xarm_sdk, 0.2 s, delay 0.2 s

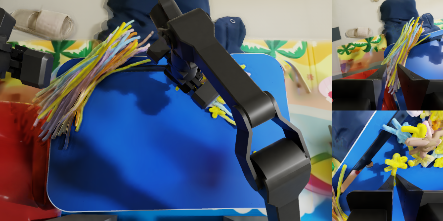R 397 -24 45, 0 0 -100, -72 -70 0, 2. L 390 294 193, 43 -13 -89, -27 -96 1, 18. Camera 140 6 716, 27 1 -96, 1 -100 -1
right.set_servo_cartesian([397.1, -24.5, 45.2, -180.0, 0.2, -45.8])
right.set_gripper_position(16)
left.set_servo_cartesian([390.1, 293.7, 192.9, 179.5, -26.7, -15.2])
left.set_gripper_position(179)

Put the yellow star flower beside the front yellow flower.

right.set_servo_cartesian([397.2, -24.5, 65.9, -179.8, 0.1, -46.1])
right.set_gripper_position(0)
left.set_servo_cartesian([390.1, 293.8, 192.6, 179.6, -26.5, -15.2])
left.set_gripper_position(183)
